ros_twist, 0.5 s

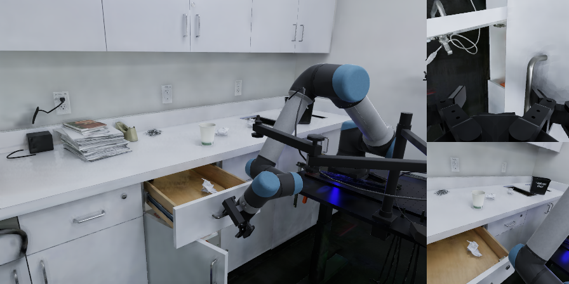R 120 648 -162, 57 -4 -82, 82 -4 57, 85. Camera -559 1314 457, 73 -62 -30, -64 -76 1

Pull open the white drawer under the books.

twist: {linear: {x: -0.025, y: 0.001, z: 0.034}, angular: {x: 0.00, y: 0.00, z: 0.00}}
gripper: {position: 0.085}
